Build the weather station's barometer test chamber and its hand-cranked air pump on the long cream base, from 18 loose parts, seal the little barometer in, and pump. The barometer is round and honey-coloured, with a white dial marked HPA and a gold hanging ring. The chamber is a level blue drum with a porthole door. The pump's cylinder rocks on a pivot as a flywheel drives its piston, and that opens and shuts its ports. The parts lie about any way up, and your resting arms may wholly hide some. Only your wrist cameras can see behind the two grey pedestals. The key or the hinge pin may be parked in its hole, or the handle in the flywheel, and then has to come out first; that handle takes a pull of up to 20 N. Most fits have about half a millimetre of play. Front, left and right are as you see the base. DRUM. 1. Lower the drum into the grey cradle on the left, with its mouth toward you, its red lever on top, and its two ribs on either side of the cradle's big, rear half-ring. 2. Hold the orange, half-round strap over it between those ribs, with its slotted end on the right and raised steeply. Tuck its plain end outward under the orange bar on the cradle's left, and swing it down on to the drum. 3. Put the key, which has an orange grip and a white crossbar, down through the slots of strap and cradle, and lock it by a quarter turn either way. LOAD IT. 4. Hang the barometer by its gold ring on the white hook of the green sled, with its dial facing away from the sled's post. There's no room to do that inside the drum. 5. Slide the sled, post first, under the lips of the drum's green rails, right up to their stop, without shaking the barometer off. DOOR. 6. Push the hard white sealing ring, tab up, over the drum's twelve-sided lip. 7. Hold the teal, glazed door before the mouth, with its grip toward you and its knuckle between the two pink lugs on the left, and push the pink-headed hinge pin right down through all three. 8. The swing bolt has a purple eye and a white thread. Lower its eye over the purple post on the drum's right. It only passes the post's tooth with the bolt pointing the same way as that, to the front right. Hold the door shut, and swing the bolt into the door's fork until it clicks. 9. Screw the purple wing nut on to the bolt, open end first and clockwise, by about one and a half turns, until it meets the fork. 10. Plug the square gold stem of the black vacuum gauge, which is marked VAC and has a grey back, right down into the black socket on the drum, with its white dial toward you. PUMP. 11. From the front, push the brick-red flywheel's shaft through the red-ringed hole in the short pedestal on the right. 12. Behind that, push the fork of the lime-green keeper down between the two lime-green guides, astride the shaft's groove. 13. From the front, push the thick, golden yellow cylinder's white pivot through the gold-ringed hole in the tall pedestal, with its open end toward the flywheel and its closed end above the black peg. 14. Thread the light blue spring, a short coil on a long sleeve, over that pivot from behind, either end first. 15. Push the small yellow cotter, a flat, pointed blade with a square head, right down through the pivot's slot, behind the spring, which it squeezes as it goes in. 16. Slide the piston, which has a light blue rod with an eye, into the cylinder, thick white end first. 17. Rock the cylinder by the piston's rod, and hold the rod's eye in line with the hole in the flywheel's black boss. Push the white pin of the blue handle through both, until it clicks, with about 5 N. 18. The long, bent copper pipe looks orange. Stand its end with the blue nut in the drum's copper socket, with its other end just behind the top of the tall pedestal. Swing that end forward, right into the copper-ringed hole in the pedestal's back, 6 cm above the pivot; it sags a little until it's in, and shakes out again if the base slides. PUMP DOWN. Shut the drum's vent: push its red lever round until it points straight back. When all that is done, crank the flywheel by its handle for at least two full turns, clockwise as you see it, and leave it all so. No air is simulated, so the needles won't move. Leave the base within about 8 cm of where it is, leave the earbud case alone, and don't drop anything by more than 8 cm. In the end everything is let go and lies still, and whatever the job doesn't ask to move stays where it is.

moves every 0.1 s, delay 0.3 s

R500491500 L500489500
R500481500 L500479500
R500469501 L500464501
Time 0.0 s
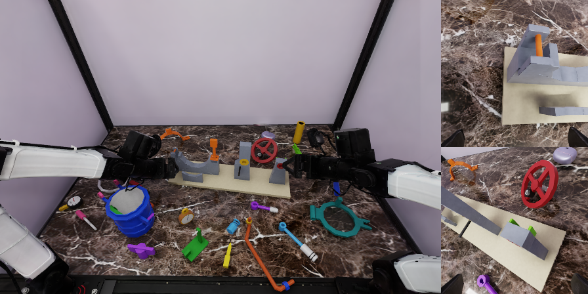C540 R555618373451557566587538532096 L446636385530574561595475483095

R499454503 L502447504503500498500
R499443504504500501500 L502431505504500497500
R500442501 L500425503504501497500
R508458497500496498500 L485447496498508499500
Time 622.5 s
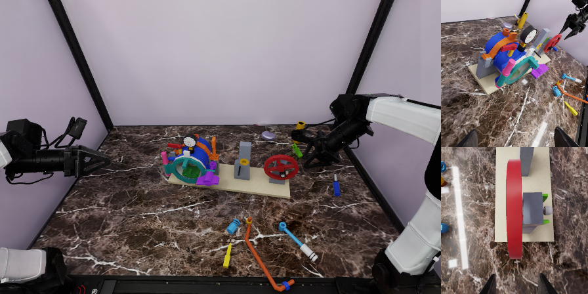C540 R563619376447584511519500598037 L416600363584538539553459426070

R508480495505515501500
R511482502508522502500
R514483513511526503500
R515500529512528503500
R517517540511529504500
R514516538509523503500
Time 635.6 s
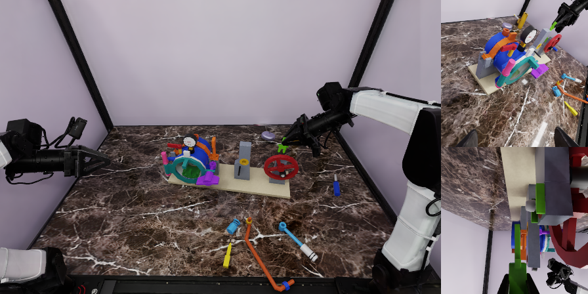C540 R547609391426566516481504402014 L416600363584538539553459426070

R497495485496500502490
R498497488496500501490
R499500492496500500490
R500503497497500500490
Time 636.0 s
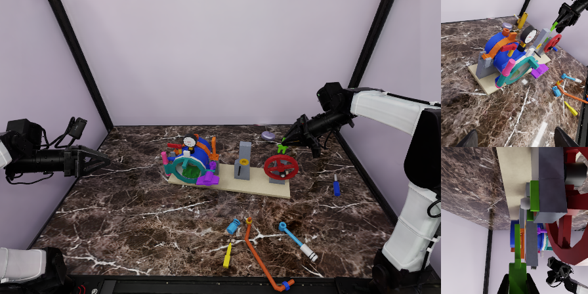C540 R547608389426565516481502402014 L416600363584538539553459426070

R501503499
R501503501
R501503502
R501502502
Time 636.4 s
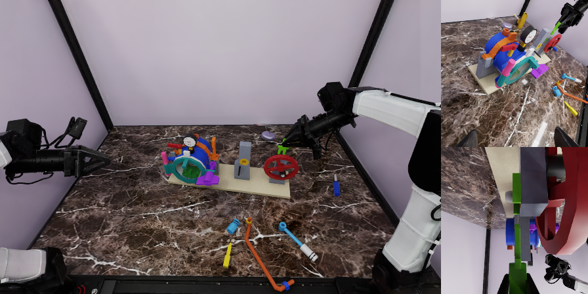C540 R546607387425565514481499402014 L416600363584538539553459426070

R501502502
R501502502
R500502502
R501502502
R500502502
R500502502
R500502502
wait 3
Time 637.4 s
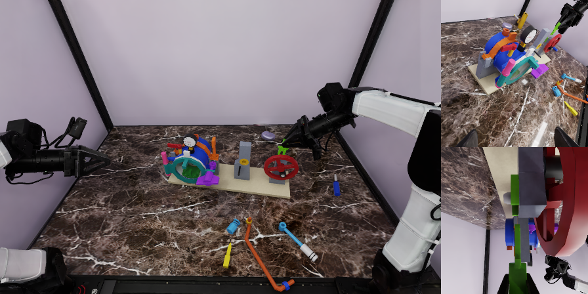C540 R546608387425565513481498402014 L416600363584538539553459426070

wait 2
R500500501501500498490
R500502501501499497490
R501504501500499495490
R501505501500499494490
R501505501500499493490
R500505499501499493490
R500503498501499494490
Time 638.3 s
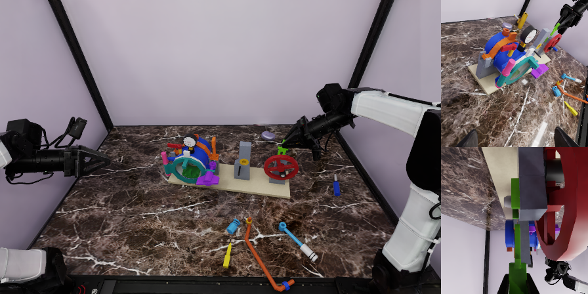C540 R546609387426566513481498402014 L416600363584538539553459426070

R500502499501499495490
R501501499501499496490
R501501499501499496490
R500500499501499496490
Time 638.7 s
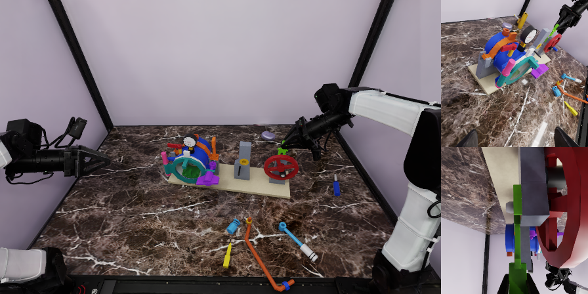C540 R546610387428568512482498402014 L416600363584538539553459426070

R500500499500499497490
hold
hold
hold
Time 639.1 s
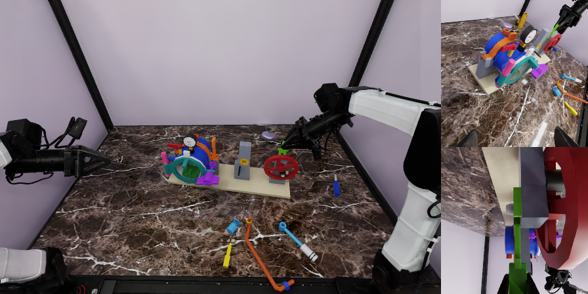C540 R546610387430570512483500402014 L416600363584538539553459426070

hold
hold
hold
R499501501
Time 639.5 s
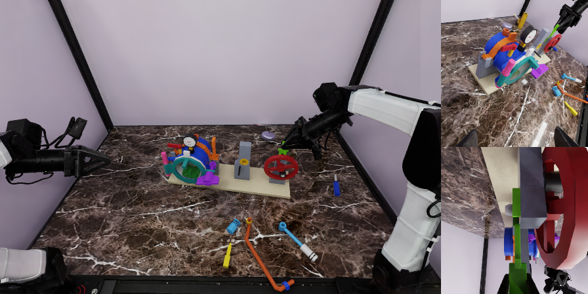C540 R546610387430571511483499401014 L416600363584538539553459426070

R498502501
R498502500
R498501500
hold
hold
hold
R499501501
R499501501
R499501501
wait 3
R500502499
